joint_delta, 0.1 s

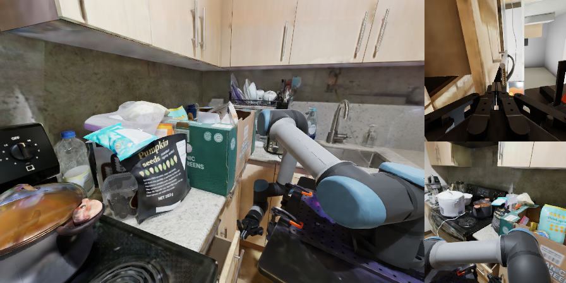R joints -227 -14 96 -75 -48 1, 402 10 271, -1 99 10, -99 -2 12, 1. Camera 220 575 885, 50 -81 -31, -85 -53 1

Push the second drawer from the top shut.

R500511495532591439499
